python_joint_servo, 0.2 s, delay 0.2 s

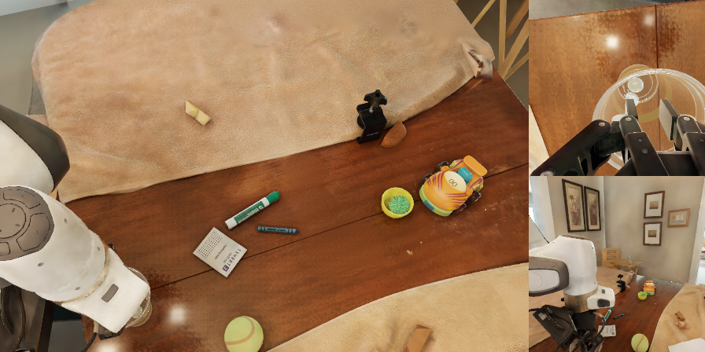R joints -5 -7 -23 -164 -6 158 -31, 322 -160 86, 0 0 -100, -17 99 0, 28. Camera 534 -313 785, 3 46 -89, 100 -6 0
arm.servo_j([-0.086, -0.121, -0.406, -2.857, -0.112, 2.753, -0.537])
arm.gripper.move(0.028)

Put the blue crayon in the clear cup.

arm.servo_j([-0.104, -0.273, -0.362, -2.801, -0.177, 2.528, -0.453])
